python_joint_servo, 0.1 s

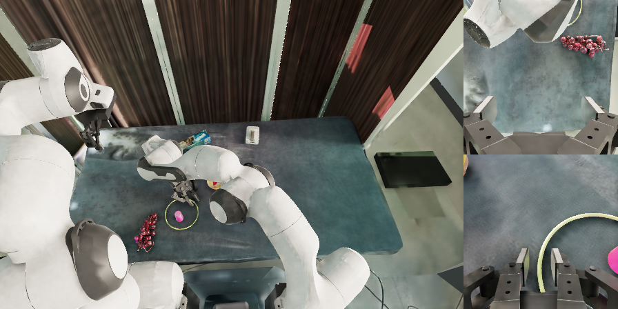R joints 38 66 16 -58 -13 80 138, 397 177 22, -45 -50 -74, -76 65 3, 24. L joints 6 -21 13 -119 4 99 61, 417 412 443, 0 0 -100, -100 -2 0, 85. Camera -113 -12 1111, 57 1 -82, 2 -100 -1
right.servo_j([0.666, 1.153, 0.285, -1.012, -0.233, 1.395, 2.412])
right.gripper.move(0.024)
left.servo_j([0.096, -0.361, 0.228, -2.079, 0.078, 1.720, 1.062])
left.gripper.move(0.085)

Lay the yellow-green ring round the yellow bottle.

right.gripper.move(0.000)
